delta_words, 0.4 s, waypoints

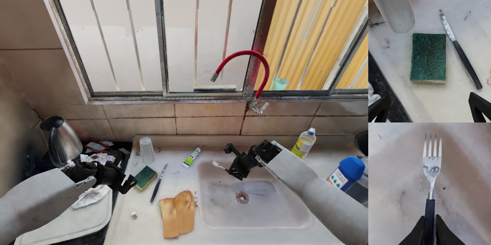R 212 685 483, -44 87 22, 58 9 81, 13. L -225 632 418, 36 79 49, 81 -1 -58, 89. Base. Camera 843, 0 64 77, 100 0 0

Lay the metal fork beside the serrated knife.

R left 55 down 3 near 6 tipnear 1 cw 8 tipleft 4 close 13 L right 0 open 1 B500500500
